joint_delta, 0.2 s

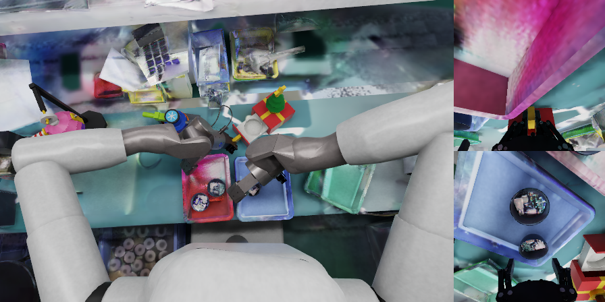R joints 112 14 -136 -119 39 50 37, 296 -120 72, 14 -21 -97, 82 58 0, 69. L joints -80 32 107 -101 81 -41 -24, 397 15 39, 25 -33 -91, 79 61 0, 12. Camera 138 3 855, 27 4 -96, 1 -100 -4

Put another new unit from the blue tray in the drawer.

R487495497514500499500501 L501502506500498492498488
